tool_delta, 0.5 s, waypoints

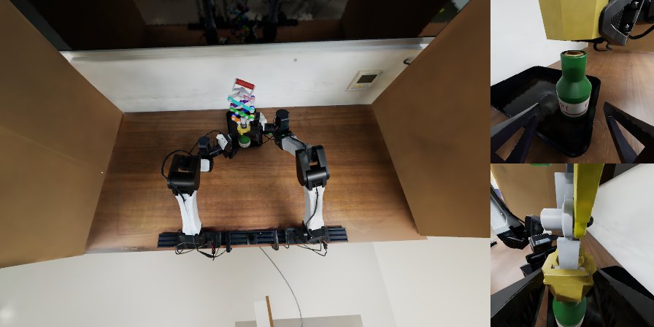R -5 743 479, -99 9 12, 12 -1 99, 61. L -62 833 453, 82 19 53, 54 1 -84, 89. Camera 910, -1 93 37, 100 1 0

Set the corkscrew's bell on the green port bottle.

R500500500500500500459 L500503507500500500501
